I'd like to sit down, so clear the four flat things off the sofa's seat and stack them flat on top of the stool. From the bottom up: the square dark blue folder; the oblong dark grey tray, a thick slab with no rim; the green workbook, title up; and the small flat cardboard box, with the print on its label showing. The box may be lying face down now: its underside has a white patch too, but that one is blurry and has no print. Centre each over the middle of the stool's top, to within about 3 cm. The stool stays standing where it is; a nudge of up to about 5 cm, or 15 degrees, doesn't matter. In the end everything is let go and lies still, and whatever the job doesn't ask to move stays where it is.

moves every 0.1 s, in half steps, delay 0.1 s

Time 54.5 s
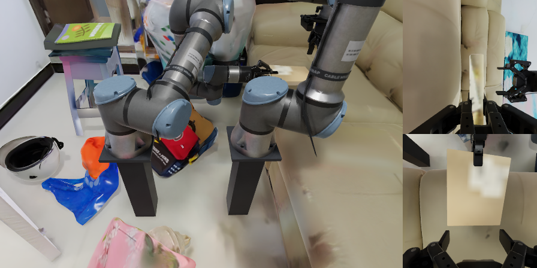C543 R623612487500600500497500600088 L589629490600500502500400501020

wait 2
R500476500 L472500506500494500490
R500450500 L444496512500486500490
R500402500 L391490525503474499490
R500362500 L345482536506462501490
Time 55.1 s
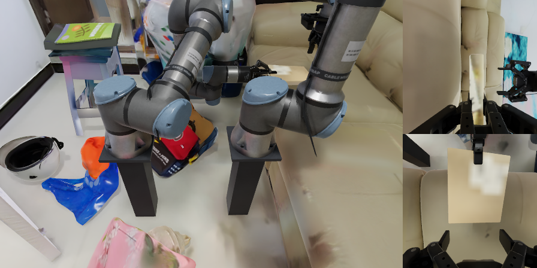C543 R623610487500600500497500600088 L586629490600500504500400501020

R500340500 L309472544514454503490
R498330499 L288464547522450505490
R499344497 L275454549539446511490
R499360497 L271446549552446517490
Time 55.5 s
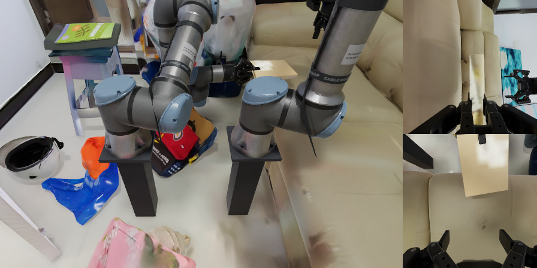C543 R623593488500600500497500600088 L566626496598500522501400496020

R499390497 L269440548570444529490
R499414497 L270436547584444538490
R499442497 L270432547597446552490
R498464499 L272430547605446563490
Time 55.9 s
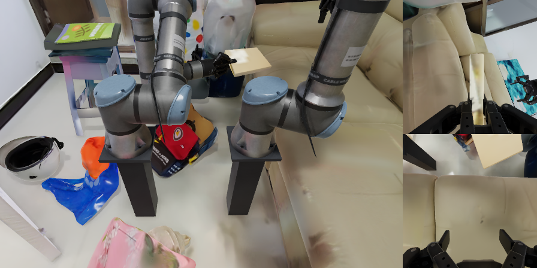C543 R623578487500600500497500600088 L538620502590501544515405471020

R500480500 L271428545612446580490
R500490500 L271430545616446590490
R500496500 L271432545617448605490
L272436543616448615490
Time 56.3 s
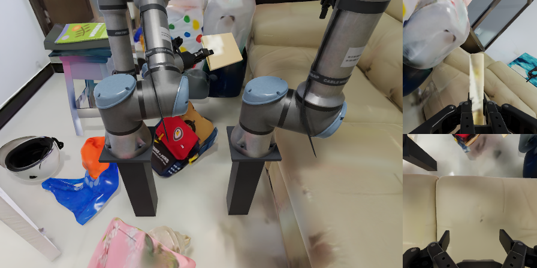C543 R623575487500600500497500600088 L510611508577501564550436441020

L270442542612450624490
L271448540605450632490
L267456538598450638490
L266462536593450644490
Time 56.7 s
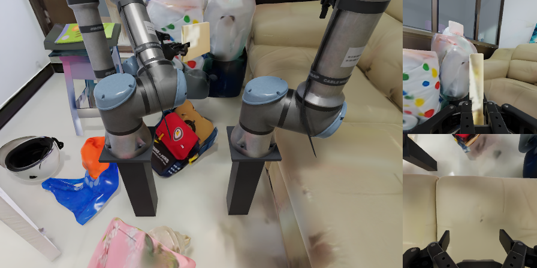C543 R623575487500600500497500600088 L483604513561501579579500439020

L263472534583450646490
L259480532576452646490
L258488529565452641490
L257492527556454636490
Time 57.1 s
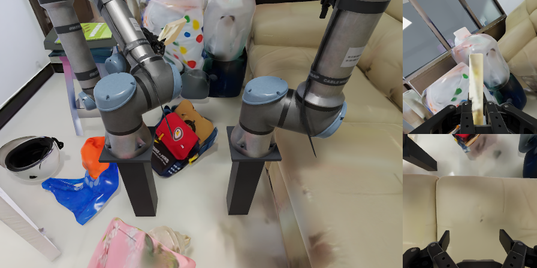C543 R623575487500600500497500600088 L454601518542500591569565468020

L257494524546456622490
L257494520536456610490
L255492519528458591490
L254492516520458575490
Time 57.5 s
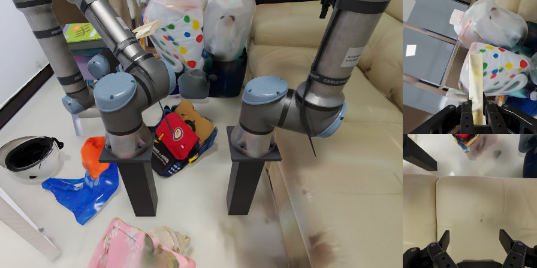C543 R623575487500600500497500600088 L425600521524498597529595495020

L252492515515460555490
L251494512510462537490
L260496513507466522490
L267500512505468512490
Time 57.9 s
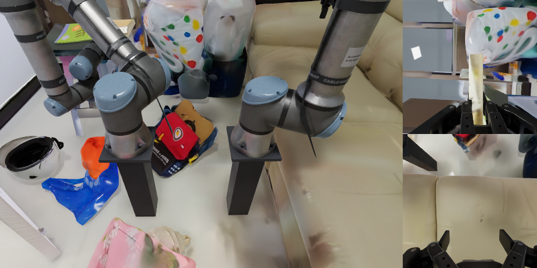C543 R623575487500600500497500600088 L396599524508495600504600505020

L292506511504472506490
L313510510504476502490
L350532509502480501490
L380552506501484498490
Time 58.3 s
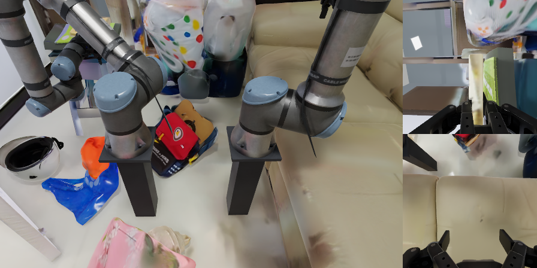C543 R623575487500600500497500600088 L370599525497493600499600507020

L419560504501490498490
L450562501501494498490
L473548500
L487532500
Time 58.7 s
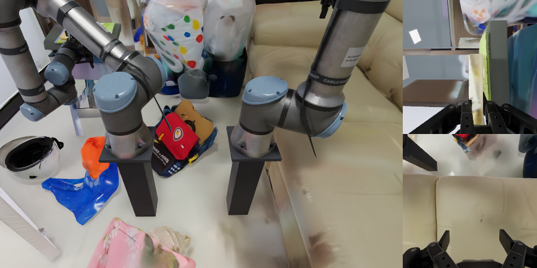C543 R623575487500600500497500600088 L359605526492492599499600507020

L494520499
L496512500
L498506499
L498504499
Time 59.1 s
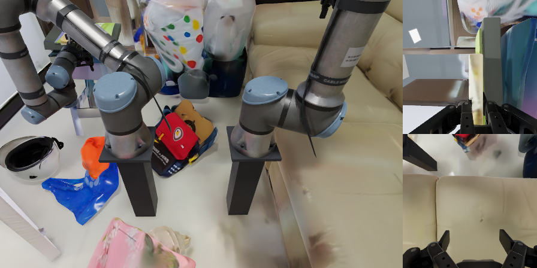C543 R623575487500600500497500600088 L358608526491492599499600508020

hold
hold
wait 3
L502500501500500500523
L502500501500500500523
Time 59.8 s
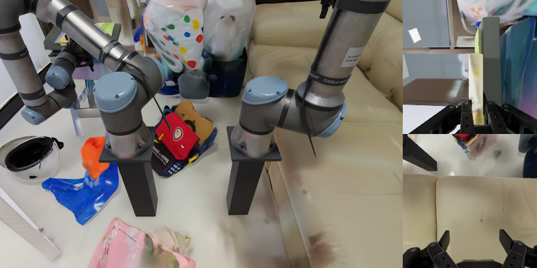C543 R623575487500600500497500600088 L358609526491492599499600508020

L504498475500500500523
L507498452500500500523
L511490434499500502520
L516482425497500501505
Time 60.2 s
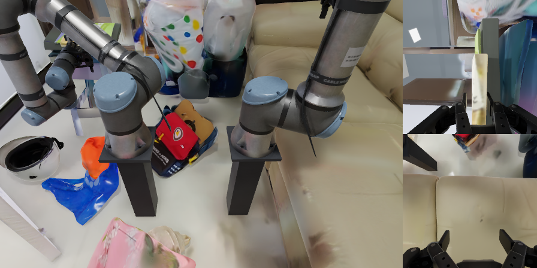C543 R623575487500600500497500600088 L358609523491492599500600508040

L522466448
L525454472496500500500
L518456514
L508464547
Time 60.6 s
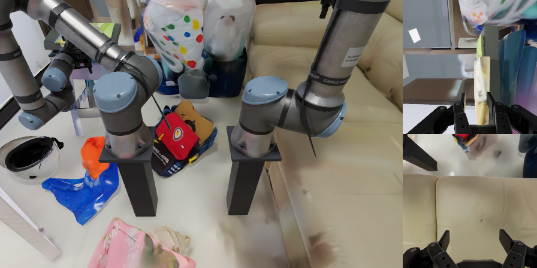C543 R623575487500600500497500600088 L360606517491493599499600506042

L496474574
L489482591
L483486599
L483490604
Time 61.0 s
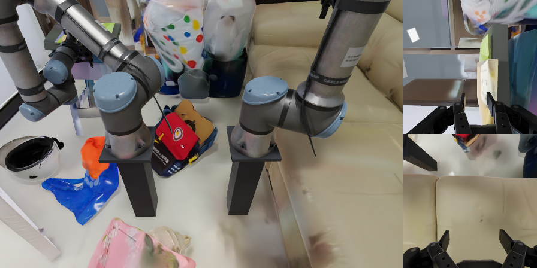C543 R623575487500600500497500600088 L360602524491495599500600505042

L485492591
L487494579
L490498555
L493498535
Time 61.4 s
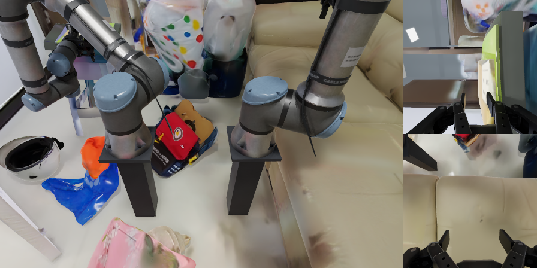C543 R623575487500600500497500600088 L358601535491494599499600506042

L497500519
L499500511
L500500504
hold
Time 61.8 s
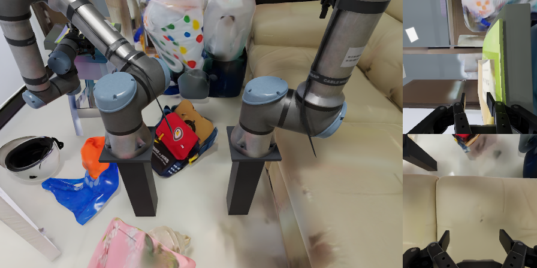C543 R623575487500600500497500600088 L358601538491494599499600506042

hold
hold
hold
L503484481500500500520
L503468463500500500520
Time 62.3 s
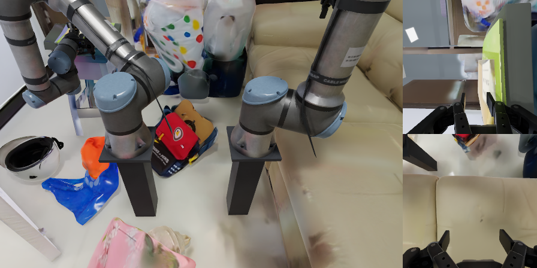C543 R623575487500600500497500600088 L358601538491495599499600505042

L508438428500500500520
L509412399500500500520
L511400382500500500511
L512396376
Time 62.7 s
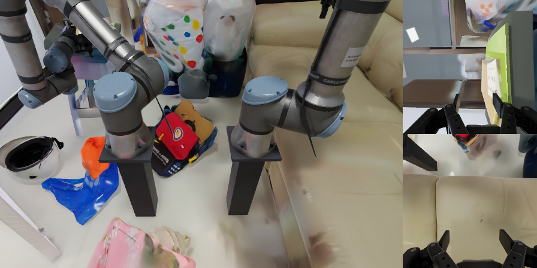C543 R623575487500600500497500600088 L358595531491495599500600505062

L513406386
L512416398
L510434418
L508448437
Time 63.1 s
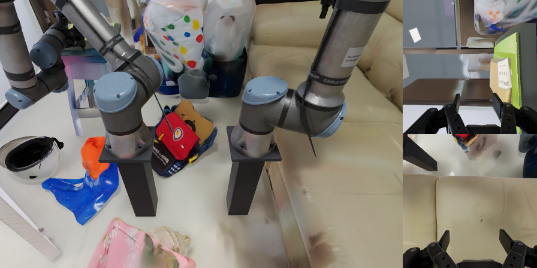C543 R623575487500600500497500600088 L360584518491495599500600505062

L506464458
L505476473
L503486486
L502492492
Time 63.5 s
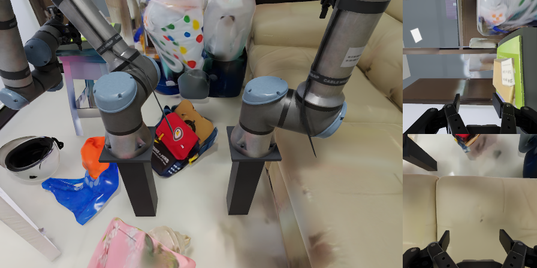C543 R623575487500600500497500600088 L360579512491495599500600505062

L500496496
L501496498
hold
hold
hold
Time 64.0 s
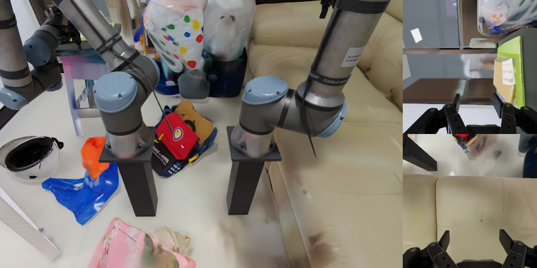C543 R623575487500600500497500600088 L360578511491495599500600505062

hold
hold
hold
hold
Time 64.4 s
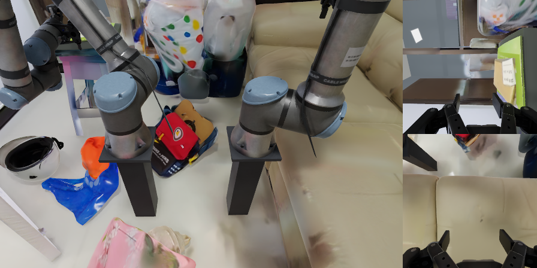C543 R623575487500600500497500600088 L360578511491495599500600505062

hold
hold
hold
hold
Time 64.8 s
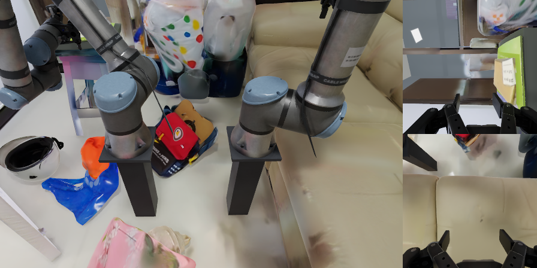C543 R623575487500600500497500600088 L360578511491495599500600505062

hold
hold
hold
hold
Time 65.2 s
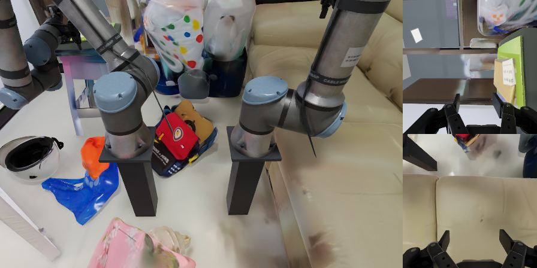C543 R623575487500600500497500600088 L360578511491495599500600505062

done
